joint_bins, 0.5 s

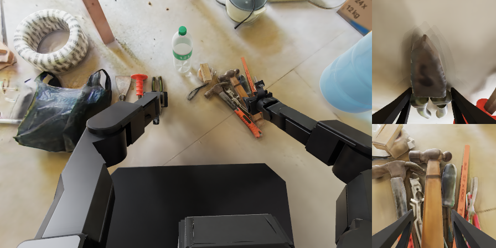R joints -36 36 81 -54 -64 -1 1, 484 -277 81, 65 27 -71, 40 -92 1, 53. L joints 44 -5 -94 26 -86 -21 22, 506 133 15, 34 0 -94, 1 100 0, 52. Camera 156 42 951, 24 -4 -97, -4 -100 3

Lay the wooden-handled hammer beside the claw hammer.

128 128 128 128 128 128 128 138 128 128 128 128 128 129 128 183
